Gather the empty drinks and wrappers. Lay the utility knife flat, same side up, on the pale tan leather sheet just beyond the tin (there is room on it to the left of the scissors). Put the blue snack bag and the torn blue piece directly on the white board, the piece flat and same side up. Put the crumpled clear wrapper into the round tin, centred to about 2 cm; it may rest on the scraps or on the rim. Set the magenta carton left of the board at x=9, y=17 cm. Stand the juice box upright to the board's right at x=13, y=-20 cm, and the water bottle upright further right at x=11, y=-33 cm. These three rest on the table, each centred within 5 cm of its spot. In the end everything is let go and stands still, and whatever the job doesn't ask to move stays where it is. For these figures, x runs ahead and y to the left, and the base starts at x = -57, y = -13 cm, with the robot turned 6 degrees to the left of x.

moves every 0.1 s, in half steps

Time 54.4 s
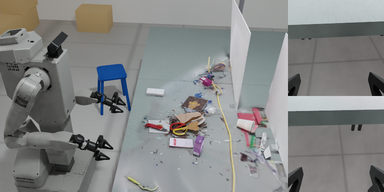C535 R451844589593535487486500401089e294835618 L466843706592534484482501402089e308833727 E500538

R497474507504504512500 L501482520503504506500
R495448517508508523500 L504462540506508511500
R497414523508512527500 L510436565510512515500
R503404530510512527500e567526463 L515422573513514516500
R496418527509512531500e578506229 L517418572513516516500
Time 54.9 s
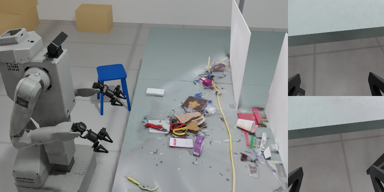C535 R450832593583553484478505403089e303837618 L466835719584549478474502403089e314833741 E500538

R497446517504504524500e557496226 L514444540507510509500
R486444516502506538500e583470226 L514448540507512509500
R479440536508504537492e571450291 L514450552507516517500e551436605
R479442534506500536492e562434339 L515456556510508513500e533418594
R479460521501500532500e545428388 L513464534510504502500e511416561
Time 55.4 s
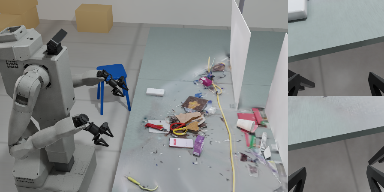C535 R450823596575564483472508404081e310833594 L469825731578558475466505406089e324825759 E500538

R484482513497500531500e526428435 L504482497
R488474516500500516500e506434489 L506470523504508512500
R494472513504502510500 L507470533504506512500
R494476513503502508500 L513466530507502503500e509414545
R495486507500502510500 L507476503e495420523
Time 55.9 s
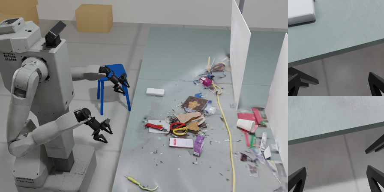C535 R449820598567572483470505405081e313820588 L470822735574562474463504407089e325810767 E500538

R494488503498504512500 L496488488
R491482518504504510489 L509478529505504505500
R491482520505502509489 L513474530505504505500
R492486515502502514494 L513480520
R490484516504504510500 L516478526505504503500e521412543
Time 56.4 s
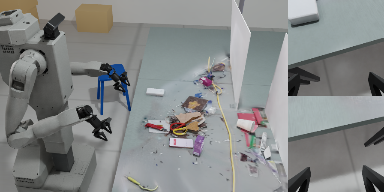C535 R448819600561577482468504405069e313809593 L471821739571565473461504408089e326795771 E500538

R492482513504504510500 L509486517501506506500e516412540
R492482515502502514500 L509484521504504501500
R492482515502502510500 L512480528507504503500
R494480511500504514500 L504488512
R491482524506504511488 L518484536503506508500
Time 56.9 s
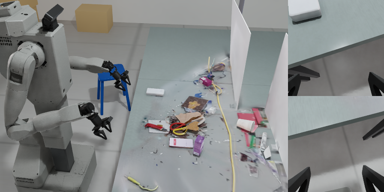C535 R447817602554582482464503407066e313798599 L472820743566569471457503410089e329780777 E500538

R491486520504502512488 L519482529
R492486513502502514494 L515482520
R489484518504504512500 L518482528505504503500e531418528
R492484515504504512500 L511492517503504506500e528422524
R494482515502502512500 L514486522
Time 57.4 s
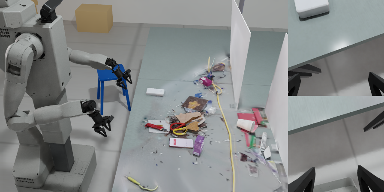C535 R446817605547587484461503408056e314786606 L475820750562573471455503411089e334766781 E500538

R492484515502502512500 L521476529504502499500
R494482511502502512500 L510486511
R491482522502498512494 L520488537505506507500
R486482526502494512494 L531482558507508509500
R484482529502494510500 L541478569507508509500
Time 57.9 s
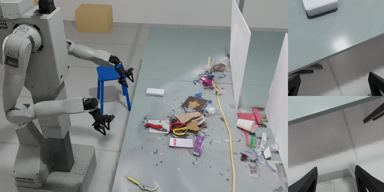C535 R443817609539591486462501407050e314774607 L478819757556577469451501413089e342753784 E500538

R482486525498486502500 L546472576509508507500
R480490525497478492500e469480444 L543478568508510511500
R476498516495476491500e467488430 L536488563508508511500e557468540
R469508509495478491500 L539492569509508509500
R472514512495478493500 L534498564507508509500
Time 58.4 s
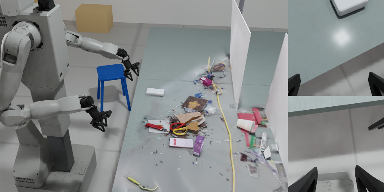C535 R440815615546588491479501402050e310769595 L486815772546583469445500417089e356743793 E500538

R471514511495480495500 L529500558507508509500
R479508509497486494500 L528496548507504505500
R488504504497492496500 L524496539507504503500
R492504501e499496478 L517502530505504503500
R494504503 L512506526503504504500
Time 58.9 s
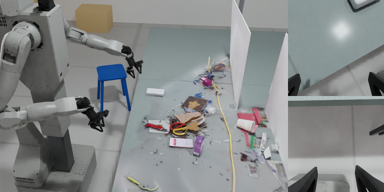C535 R437817616549587494487500401050e307766586 L491815780540587470441499419089e364739796 E500538

R496502503 L512500528502504502500
L514500524504502501500
L512500523
L509502519502502502500
Re506500487 L507504521503504504500
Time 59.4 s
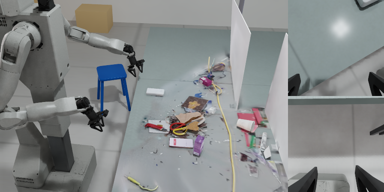C535 R436816616549587494488500401050e307766585 L493815784537588470440498420089e368737797 E500538

Re506500485 L509504521
L510500515
L504502510
R498504502 L501506506
R500504502 L499506506
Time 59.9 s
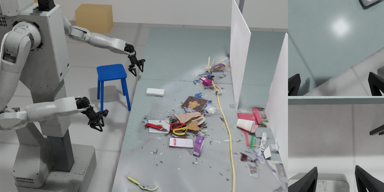C535 R436816617549587494488500401050e308765583 L494814785536588470440498420089e369736798 E500538

L499506504
L500504502
R500504498
L500504502
R498504500
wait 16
B504503497
B508506495
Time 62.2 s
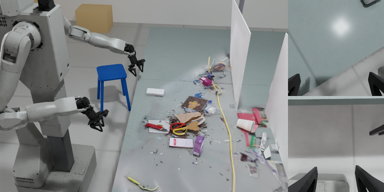C535 R436816616550587494487500401050e308765583 L494815786536588471439499421089e370736798 E500538

B511510494
B514512494
B515513494
B516513494
B516513494
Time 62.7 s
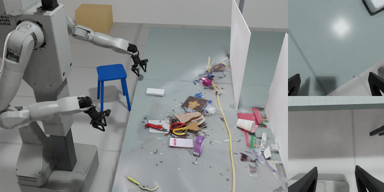C535 R440816617549587493486500401050e311765586 L500815786536588470438499422089e377736800 E500538

B516513493
B516513494
B515513494
B515513494
B515512493
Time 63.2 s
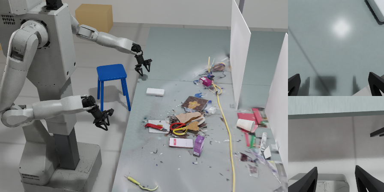C535 R445816619549587492484500401050e315765590 L508814786535588469437499423089e384736803 E500538

B516512494
B516512494
B516513494
B516513494
B515513493
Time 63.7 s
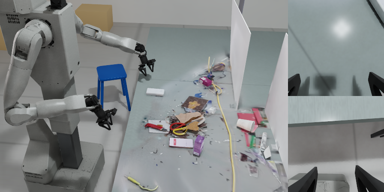C535 R449816620549587491483500402050e319765593 L515814787535588469435499424089e392736805 E500538

B515513493
B515513494
B515513494
B516513494
B516513494
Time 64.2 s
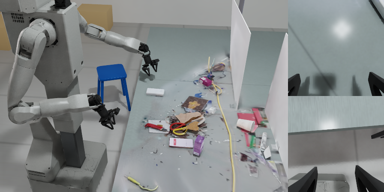C535 R454816622549587490481500402050e323765597 L523814787534588468434499425089e400736807 E500538

B516513494
B516513494
B515513493
B515513493
B515513494
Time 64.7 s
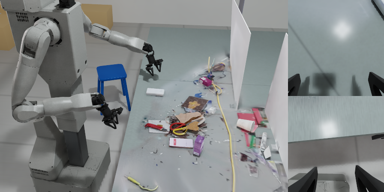C535 R458816623549587490479500402050e327765600 L529814787534588468433499426089e407736809 E500538

B516512494
B516512494
B516512494
B515513494
B515513493
